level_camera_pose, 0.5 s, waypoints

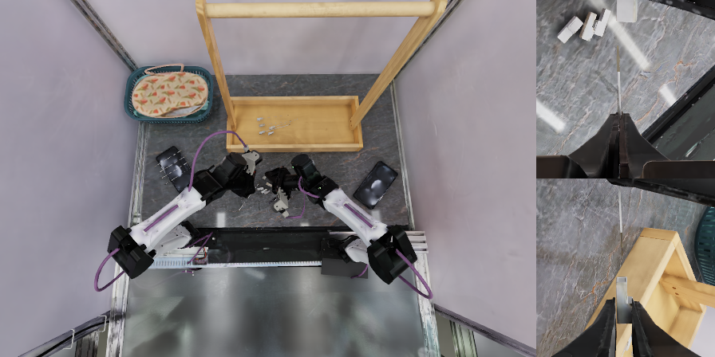R 3 867 197, -84 53 4, -48 -79 39, 8. L -53 869 149, 56 81 18, 75 -41 -52, 0. Camera 1004, 0 98 21, 100 0 0
R501717299416553504452421539008 L487717287556581518575459448000

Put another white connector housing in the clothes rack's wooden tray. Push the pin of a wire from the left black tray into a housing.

R500717298416554502451422539000 L488717287557580518575459447000
